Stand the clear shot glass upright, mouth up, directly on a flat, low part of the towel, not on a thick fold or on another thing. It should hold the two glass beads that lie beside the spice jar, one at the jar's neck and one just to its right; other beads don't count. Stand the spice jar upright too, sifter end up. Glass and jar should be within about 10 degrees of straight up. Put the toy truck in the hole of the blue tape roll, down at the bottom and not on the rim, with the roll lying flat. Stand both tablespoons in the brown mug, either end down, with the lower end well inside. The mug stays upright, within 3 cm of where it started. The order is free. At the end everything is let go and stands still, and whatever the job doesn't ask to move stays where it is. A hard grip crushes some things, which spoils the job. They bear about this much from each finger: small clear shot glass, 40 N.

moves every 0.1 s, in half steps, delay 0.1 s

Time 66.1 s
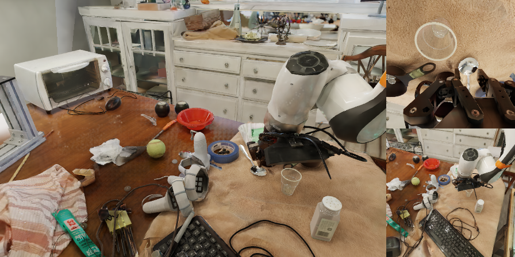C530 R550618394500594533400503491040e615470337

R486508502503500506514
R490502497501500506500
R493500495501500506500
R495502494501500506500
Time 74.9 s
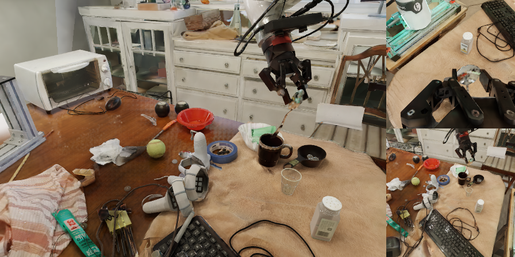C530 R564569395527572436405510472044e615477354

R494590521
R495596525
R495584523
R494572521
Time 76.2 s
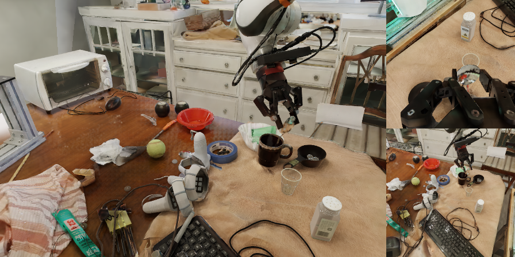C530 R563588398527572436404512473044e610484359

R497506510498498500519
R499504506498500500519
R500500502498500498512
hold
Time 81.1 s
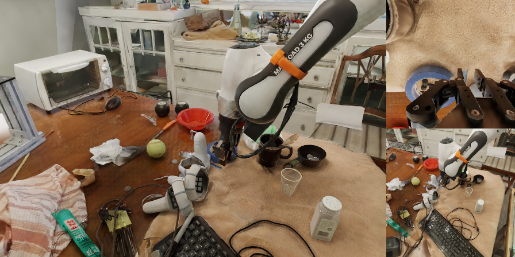C530 R521622402494600504441500419026e601483348

R483556512495500494500
R483550510496500496500
R483534510
R483522510
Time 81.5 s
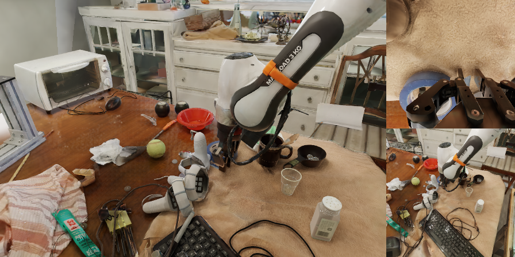C530 R521628402497600503441500419026e598487350

R483514510
R485510508
R489510505
R492510503
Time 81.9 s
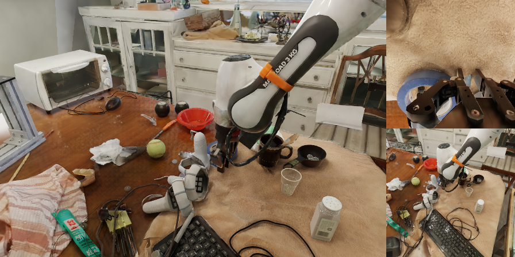C530 R520629403496600503442500419026e597489351

R496506500498500498474
R500506498498500498474
R502506496500500498477
R504506496500500498485
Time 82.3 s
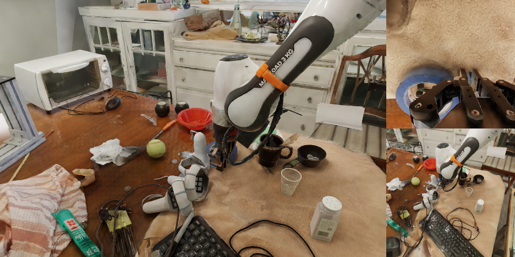C530 R519629404497600502442500419016e596489352

R503506494500500498485
R503506494500500498485
R503506494
R503506494
R503506494
R503506494
R513502494
R523496493
R537496492
R551494490
R561488489
R571484490
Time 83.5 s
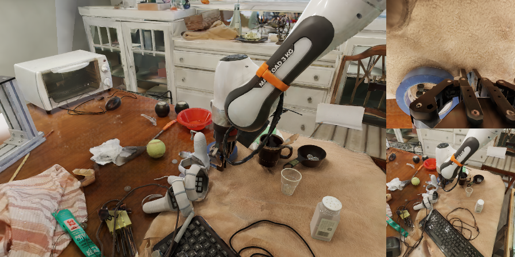C530 R520629404497600502442500419015e596489352

R563468491
R552450494
R538414498500504502490
R526380499500506502490
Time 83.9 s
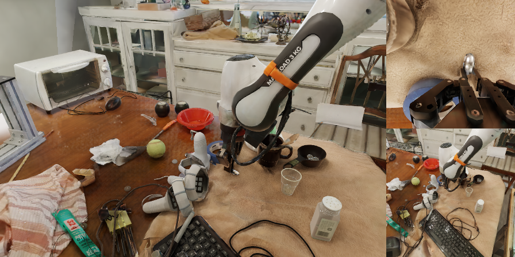C530 R525629402499600501442500419015e599486351

R513340488491524493490
R505312477482542484490
R495304470471560477490
R484306470467570476490
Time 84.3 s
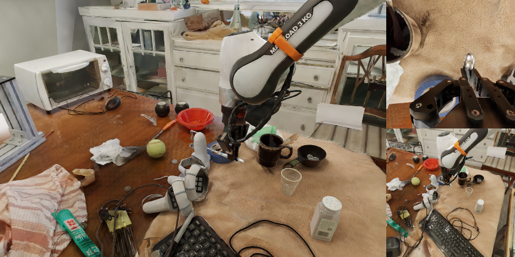C530 R527612399505600492433497426015e604480348

R484330484463576478490
R488354497460576480490
R494382517458576485490
R499400530454576489490
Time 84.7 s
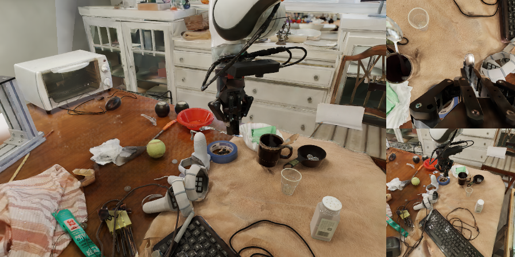C530 R524588393509594468411493454015e607478347

R501418542453574493490
R503428548453572497490
R506430550454572499490
R506430550454572499490
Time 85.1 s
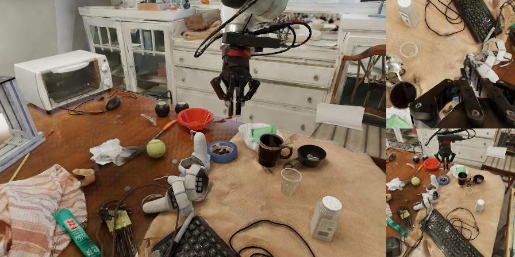C530 R525577396495582444401487490015e608481354

R507428545454570499490
R509426545454570499490
R517428542454570499490
R525430539452570501490
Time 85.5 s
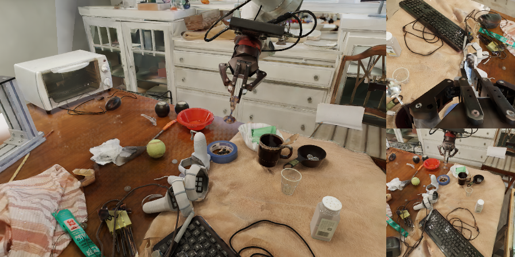C530 R525568402471565430405486527015e612482360

R544440531452568503490
R559444525452568505490
R590454516455568509490
R614460509459568513490
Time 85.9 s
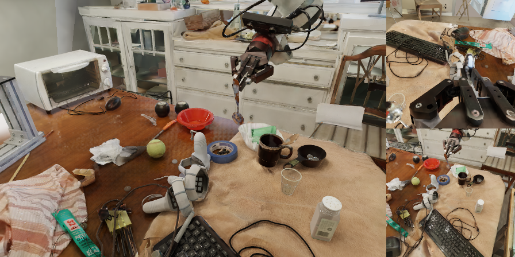C530 R528563410446546430419492558015e618481362

R633470501466564516490
R642478494470560520490
R623482486480548516490
R600484479485538514490
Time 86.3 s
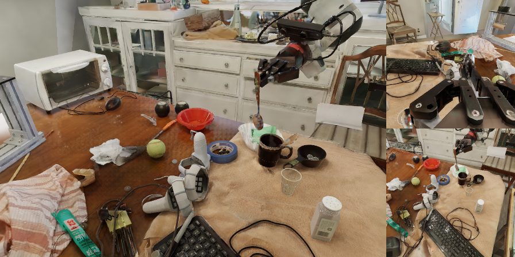C530 R544562414423527442439498580015e628476360

R562480477491524507490
R532476476496514502490
R514474480498508500490
R508476485
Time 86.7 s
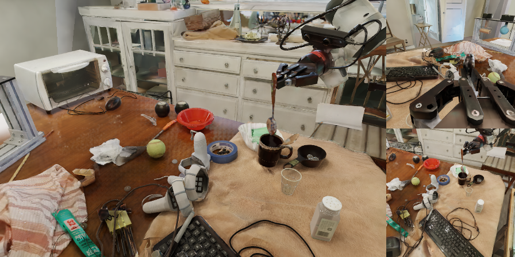C530 R553563413416520450449500586015e633473357

R509478487
R511480487
R509482489
R507486493
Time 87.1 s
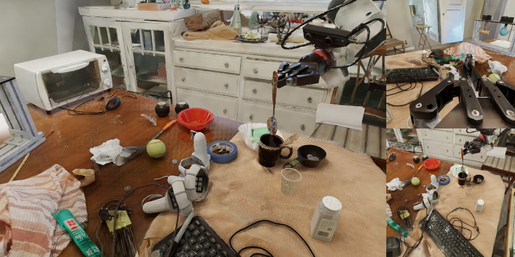C530 R554561412415519450449500586015e634472356

R506492499
R504498504
R500504504
R498506504
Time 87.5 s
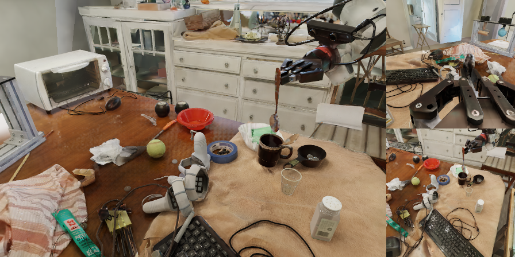C530 R555559411414520452451499587015e635470353

R498508502
R498506502
R498506502
R498506502
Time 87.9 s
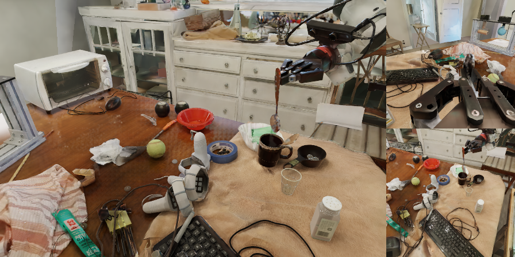C530 R555559411414520452451500587015e635470353

R498506504
R500504504
R500504504
R500502504
R498500504
hold
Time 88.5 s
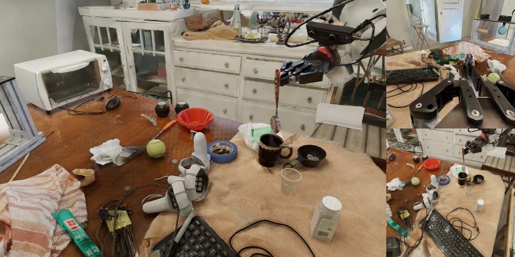C530 R555560411414520452451501587015e635470353

hold
hold
hold
hold
